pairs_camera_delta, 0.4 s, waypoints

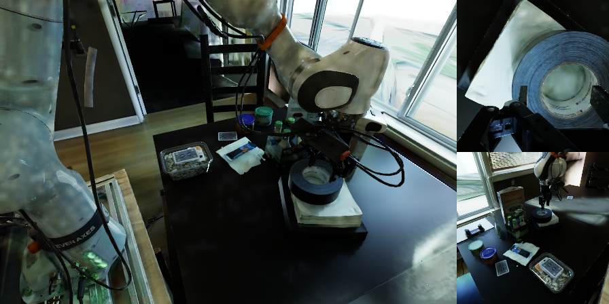R 265 56 635, 2 75 66, -54 -55 64, 70. Camera 626, -1 -76 -65

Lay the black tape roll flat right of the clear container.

position x=+25 y=+25 z=-5 rotation rx=-0.9 ry=+0.2 rz=+0.6 grip=+1
